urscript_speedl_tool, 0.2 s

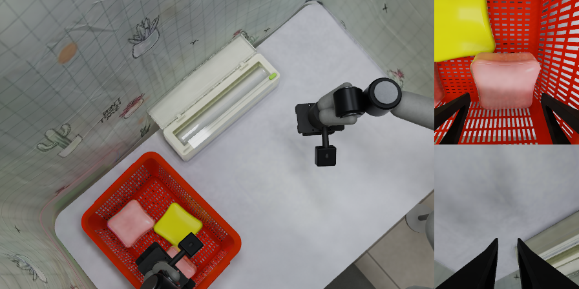R 219 1084 294, -8 100 2, -99 -8 -8, 24. L -112 1167 -40, 9 100 3, 70 -4 -71, 89. Camera 1245, 0 97 23, 100 0 0

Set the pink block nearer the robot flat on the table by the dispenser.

speedl(in_tool([0.000, 0.000, 0.000, 0.00, 0.00, 0.00]), a=5) # right
rq_move(186) # right
speedl(in_tool([-0.008, 0.001, 0.057, 0.00, 0.00, 0.00]), a=5) # left
rq_move(0) # left
